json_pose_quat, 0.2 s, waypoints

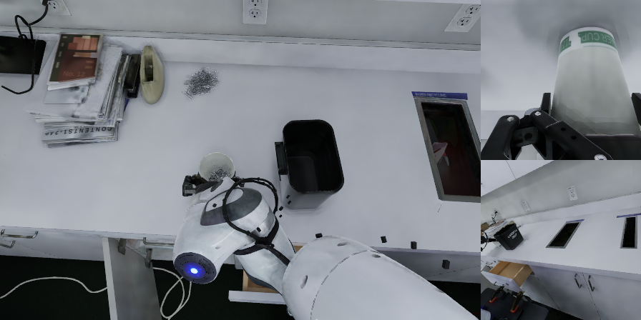R 556 459 66, 76 -4 -65, 5 100 0, 82. Camera 227 397 792, 45 0 -89, 1 -100 0
{"arm": {"position": [0.556, 0.459, 0.066], "rotation": [0.420, 0.022, 0.907, -0.010], "gripper": 0.082}}

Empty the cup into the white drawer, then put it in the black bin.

{"arm": {"position": [0.557, 0.460, 0.068], "rotation": [0.421, 0.023, 0.907, -0.012]}}
